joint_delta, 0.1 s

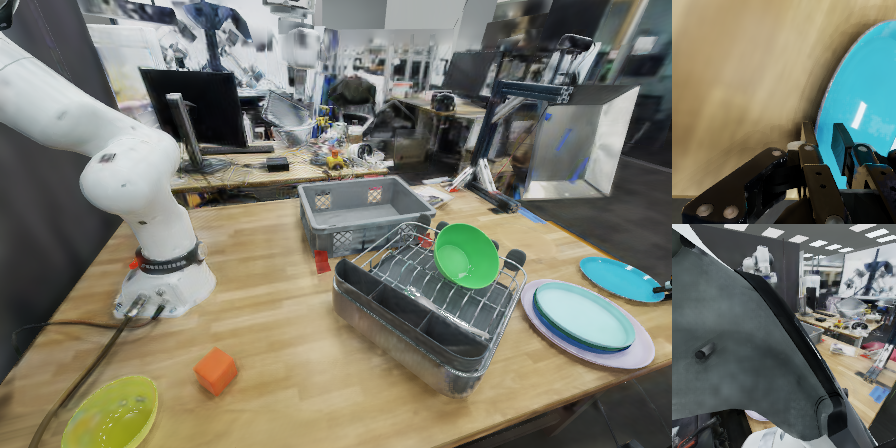R joints -56 46 4 -114 73 142 -58, 419 -378 19, 54 30 -78, 69 37 62, 18. Camera 187 577 536, 80 -24 -55, -27 -96 2

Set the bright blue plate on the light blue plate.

R500500500500500500500499
